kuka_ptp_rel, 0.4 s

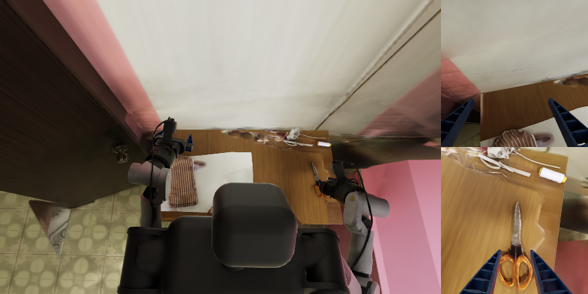R joints 19 -34 -26 -116 126 -72 63, 286 -409 79, 48 13 -87, 26 -96 0, 41. L joints -5 10 5 -137 -163 -82 -87, 431 216 218, 78 -13 -61, -17 -99 -1, 101. Camera 41 23 1220, 32 2 -95, 2 -100 -1

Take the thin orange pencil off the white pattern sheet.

R: PTP_REL {A1 0.10, A2 -0.06, A3 0.02, A4 0.01, A5 -0.07, A6 0.12, A7 0.06}
R: GRIP(42.1)
L: PTP_REL {A1 8.34, A2 0.95, A3 -8.83, A4 0.31, A5 -1.35, A6 3.76, A7 6.54}
